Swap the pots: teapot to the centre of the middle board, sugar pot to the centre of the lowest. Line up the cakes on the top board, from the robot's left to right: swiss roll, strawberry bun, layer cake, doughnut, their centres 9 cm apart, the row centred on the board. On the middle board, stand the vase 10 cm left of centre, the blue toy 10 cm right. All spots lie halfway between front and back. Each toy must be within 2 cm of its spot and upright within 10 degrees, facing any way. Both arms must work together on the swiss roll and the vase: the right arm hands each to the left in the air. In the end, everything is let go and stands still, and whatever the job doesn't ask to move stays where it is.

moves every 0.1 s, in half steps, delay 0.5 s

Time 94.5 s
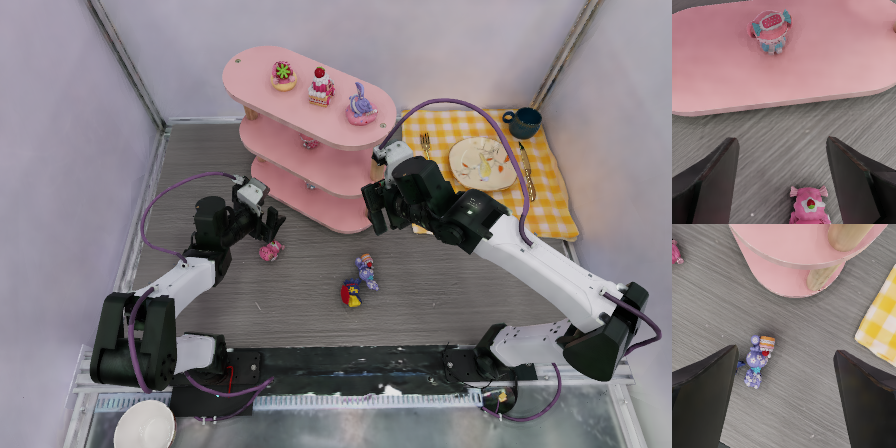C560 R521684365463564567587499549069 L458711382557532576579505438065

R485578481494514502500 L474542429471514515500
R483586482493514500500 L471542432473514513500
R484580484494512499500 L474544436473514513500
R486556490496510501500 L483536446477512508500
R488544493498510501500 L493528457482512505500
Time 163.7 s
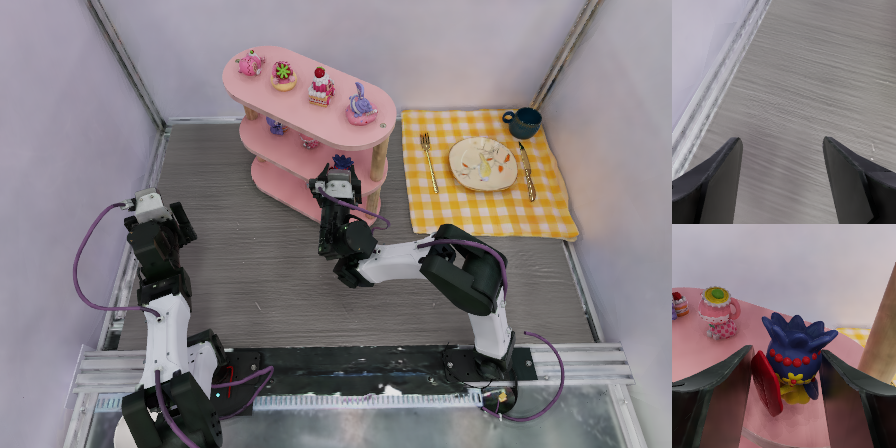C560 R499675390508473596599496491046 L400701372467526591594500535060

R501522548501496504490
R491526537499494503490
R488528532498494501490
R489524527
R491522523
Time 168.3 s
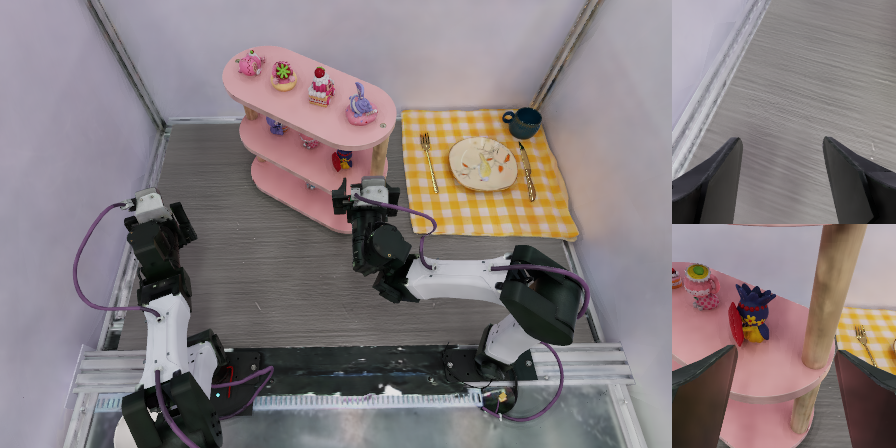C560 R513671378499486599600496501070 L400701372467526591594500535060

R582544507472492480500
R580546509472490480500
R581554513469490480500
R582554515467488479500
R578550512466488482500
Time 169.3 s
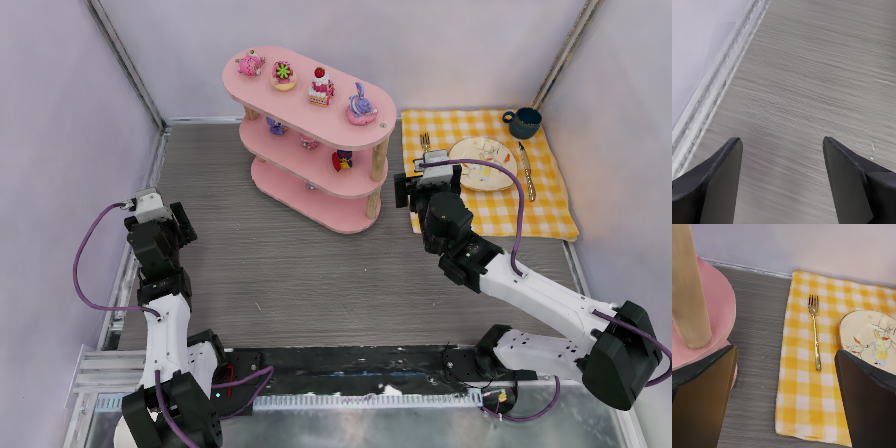C560 R545676385494511599598482508070 L400701372467526591594500535060

R536492503491494494500
R527490501496494493500
R521490498496494493500
R519488499497496492500
R520486501497498492500
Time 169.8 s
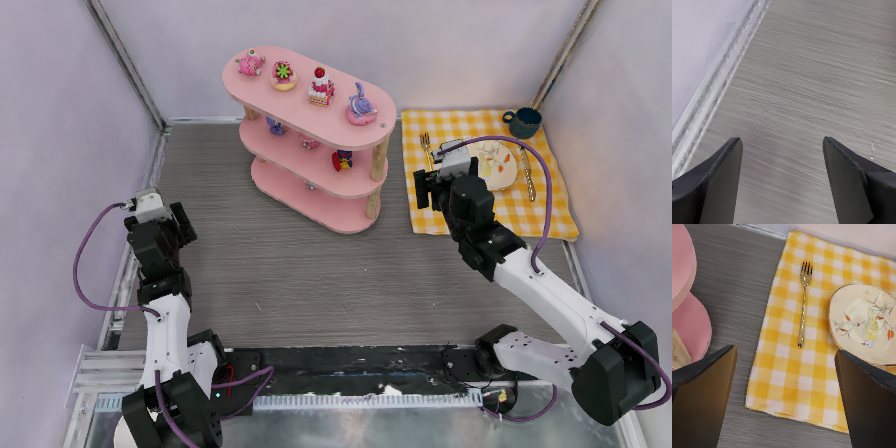C560 R555682387491525596597480515070 L400701372467526591594500535060

R521486503500498493500
R521490503500498493500
R516492502500498493500
R509492499500500493500
R504488499503500493500
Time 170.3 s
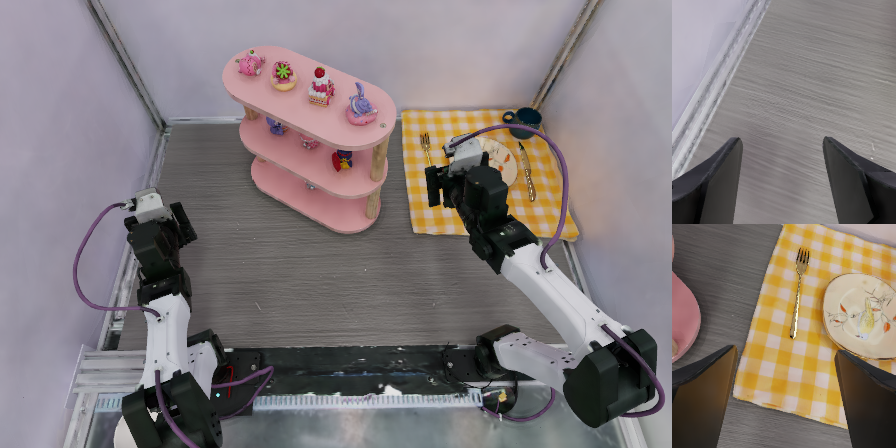C560 R559682388488530595596480518070 L400701372467526591594500535060

R504488499503500493500
R506490501503500493500
R504490499503500493500
R506490501504502495500
R504492499
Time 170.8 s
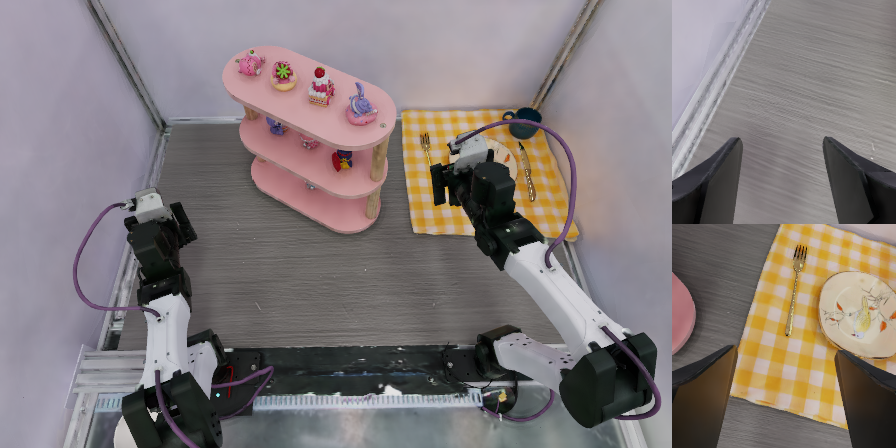C560 R561682388488532594596480519070 L400701372467526591594500535060

R504494499
R507494500
R507494500
R504496499
R502496499
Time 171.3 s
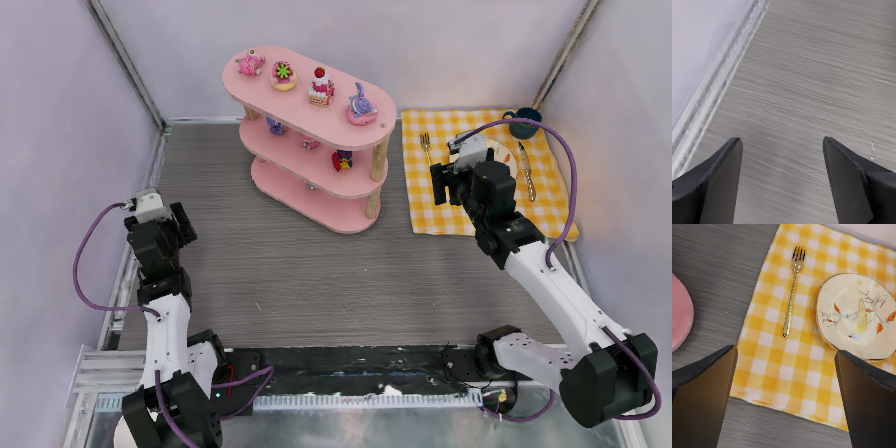C560 R561681388488531594595478520070 L400701372467526591594500535060

R500496500
R500496500
hold
hold
hold
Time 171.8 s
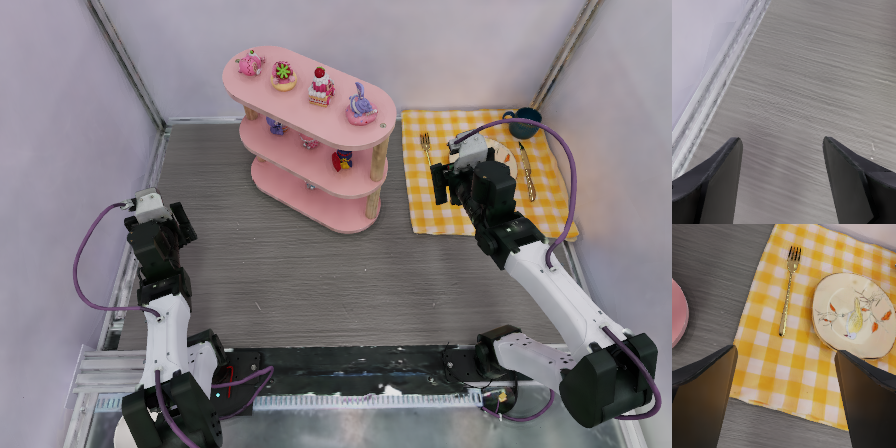C560 R562681389489531594596477518071 L400701372467526591594500535060

hold
hold
hold
hold
hold
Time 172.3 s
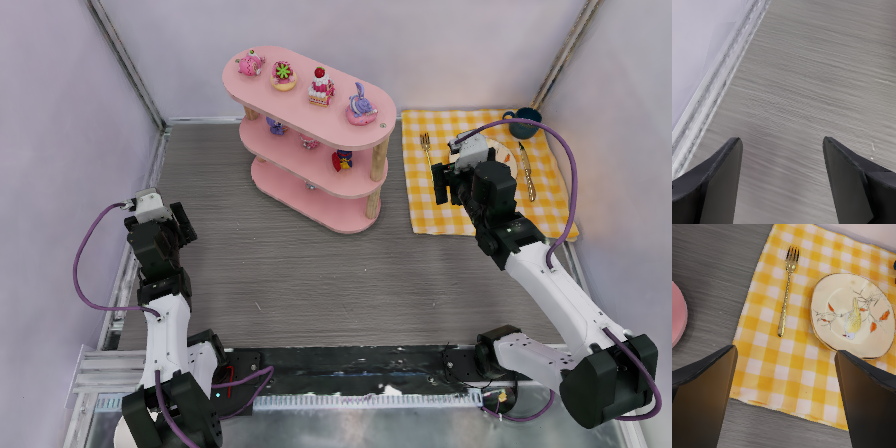C560 R562681388490531595596477518071 L400701372467526591594500535060

hold
hold
hold
hold
hold
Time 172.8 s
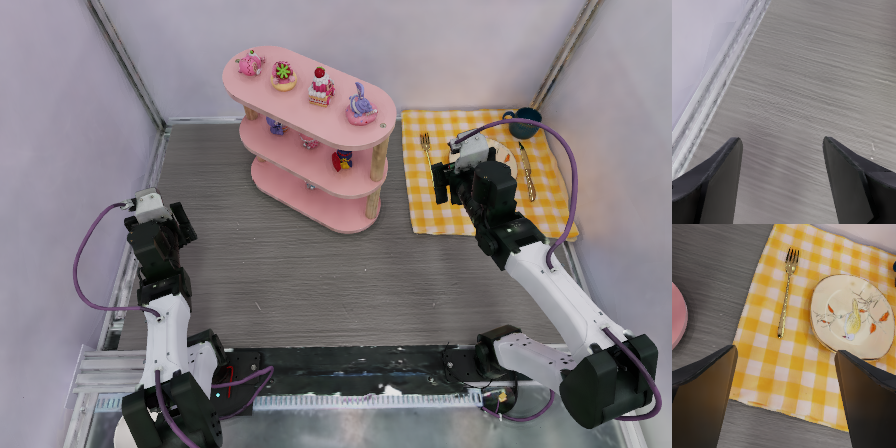C560 R562681389490530595596477518071 L400701372467526591594500535060

done
